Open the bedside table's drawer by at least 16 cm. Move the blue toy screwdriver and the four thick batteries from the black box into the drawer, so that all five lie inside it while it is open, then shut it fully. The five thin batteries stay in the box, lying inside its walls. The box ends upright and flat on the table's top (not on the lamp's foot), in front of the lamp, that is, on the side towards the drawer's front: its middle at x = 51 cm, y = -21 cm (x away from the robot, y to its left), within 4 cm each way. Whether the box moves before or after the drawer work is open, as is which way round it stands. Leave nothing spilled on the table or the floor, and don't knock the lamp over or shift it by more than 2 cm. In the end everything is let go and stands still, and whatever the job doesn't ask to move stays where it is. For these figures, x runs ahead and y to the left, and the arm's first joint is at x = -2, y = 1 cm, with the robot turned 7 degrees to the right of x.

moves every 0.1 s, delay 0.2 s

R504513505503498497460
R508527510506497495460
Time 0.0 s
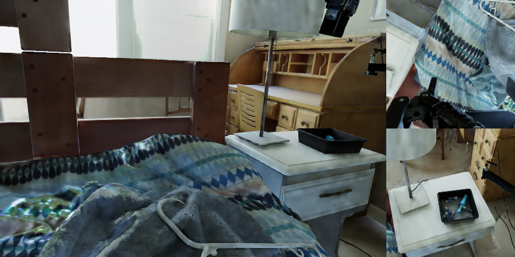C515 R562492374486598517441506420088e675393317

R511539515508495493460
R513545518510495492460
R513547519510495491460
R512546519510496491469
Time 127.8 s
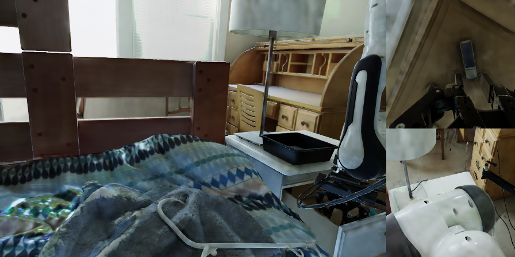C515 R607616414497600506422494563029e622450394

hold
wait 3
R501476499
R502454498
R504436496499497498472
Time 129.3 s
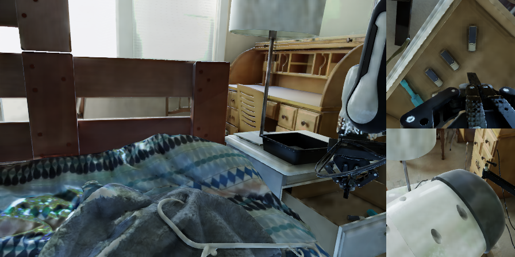C515 R610586412510599505409508541000e619421370

R519467479495476487500
R523477471495477488500
R525485465496478488500
R525492461496480489500
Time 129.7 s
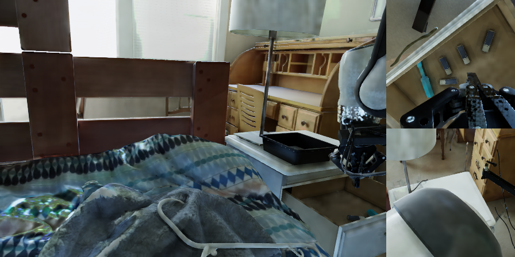C515 R615577407522597505404521520000e616414356

R525497460496481489500
R524499461497482490500
R523500463497482491500
R523501465498482491500
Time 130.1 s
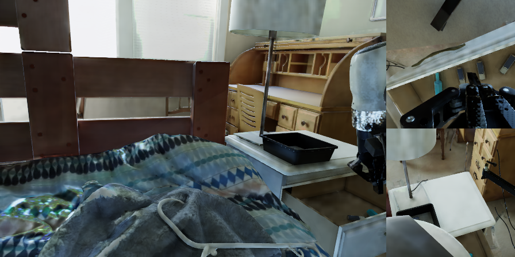C515 R622577395531595506405531501000e614412347

R523502467498482491500
R516507480500487494500
R509512493501491496500
R502524505501495498500
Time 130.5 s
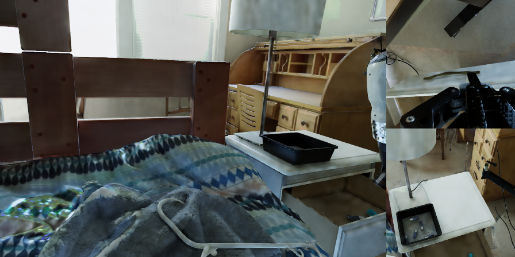C515 R629578382538592508409539486000e611413341

R498535510501497499500
R496545513
R495551516
R494543517
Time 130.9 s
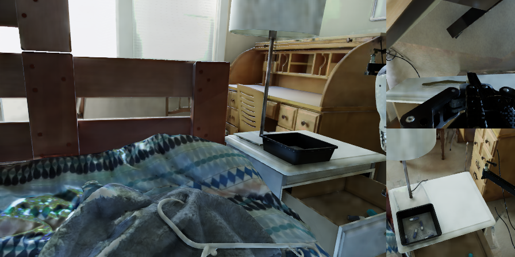C515 R630584381538592509410539482000e606419342

R493532517
R491520517
R489512517
R486507521504499500500
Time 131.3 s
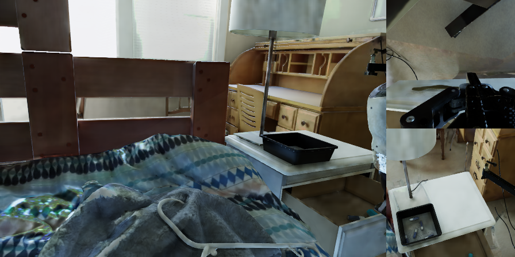C515 R630593384539591510410540482000e600428347

R486505525506498501500
R485505536511496501500
R484505545515494501500
R482506551518492501500
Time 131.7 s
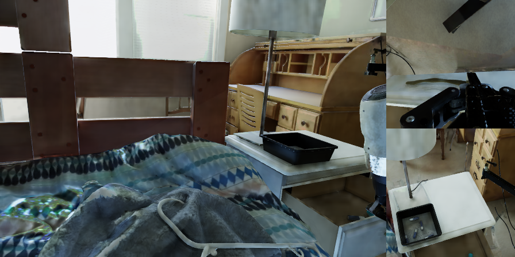C515 R627594389537592513410539482000e598431346

R480507553519491501500
R478507559521490501500
R476507565522490501500
R475507568522490502500
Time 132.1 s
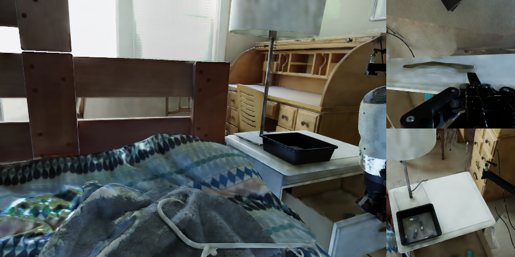C515 R623594399534590528410540482000e593438339

R475507569522490502500
R475507569522490502500
R476507568522490502500
R476507565521490501500
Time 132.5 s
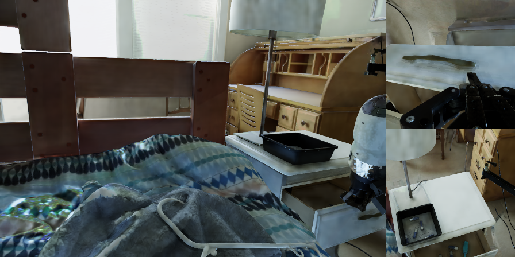C515 R618595413529584546410541482000e588450331

R477506559519491501500
R479506550516492501500
R480505543514492501500
R481504537512493501500
